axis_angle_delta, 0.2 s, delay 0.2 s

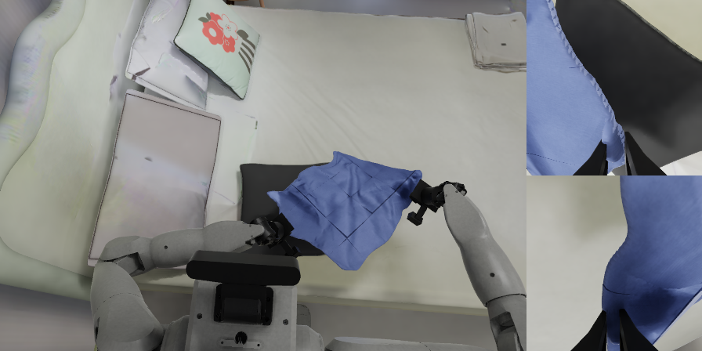R 543 -534 249, 32 15 -94, 42 86 28, 10. L 380 -84 255, 29 -35 -89, -58 68 -45, 13. Camera 53 -29 1434, 41 3 -91, 8 -100 1

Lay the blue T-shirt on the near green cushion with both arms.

right position: 7.6 14.3 -0.7; rotation: -0.04 -0.13 0.99 6.4; gripper: 0.0
left position: 2.7 10.4 -1.4; rotation: 0.19 -0.11 0.98 4.6; gripper: 0.0
